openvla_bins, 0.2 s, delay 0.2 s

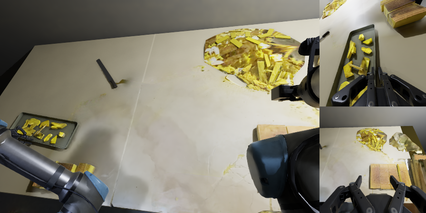R 350 -22 557, 27 10 96, 96 1 -27, 88. L -716 192 1234, 78 33 53, -21 94 -27, 17. Camera 937, -23 -57 -79

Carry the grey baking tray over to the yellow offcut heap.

128 128 128 128 128 128 255 127 127 126 128 128 128 48
